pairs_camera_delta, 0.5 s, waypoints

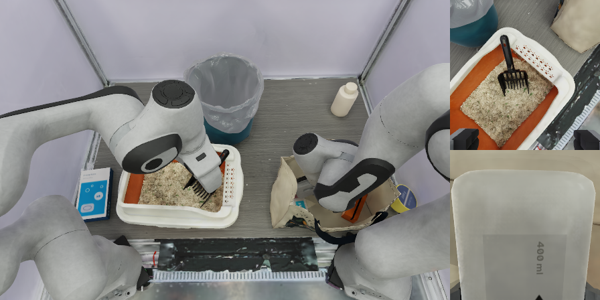R 348 131 931, 49 53 70, 87 -38 -33, 66. L -81 42 714, 2 48 88, 61 69 -39, 78. Camera 956, -3 -50 -86

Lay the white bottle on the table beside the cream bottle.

R: position x=+12 y=-6 z=-89 rotation rx=-10.9 ry=+8.9 rz=+9.7 grip=-7
